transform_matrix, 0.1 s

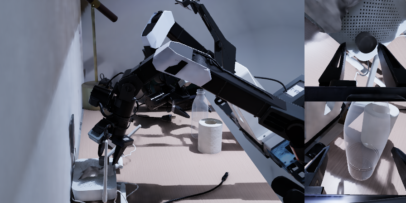R 145 -90 87, -41 89 -19, 91 42 -1, 95. L 492 167 63, 30 -7 -95, 66 -70 26, 47. Camera 596 1406 632, -18 -93 -31, -98 19 0
right matrix: -0.071 0.908 -0.414 0.145 0.177 0.420 0.890 -0.090 0.982 -0.010 -0.191 0.087; gripper: 0.095
left matrix: 0.684 0.664 0.301 0.492 0.710 -0.701 -0.068 0.167 0.166 0.260 -0.951 0.063; gripper: 0.047

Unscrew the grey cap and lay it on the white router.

right matrix: -0.067 0.925 -0.375 0.160 0.180 0.381 0.907 -0.115 0.981 -0.007 -0.192 0.105
left matrix: 0.678 0.663 0.318 0.481 0.714 -0.696 -0.072 0.170 0.174 0.276 -0.945 0.107; gripper: 0.048
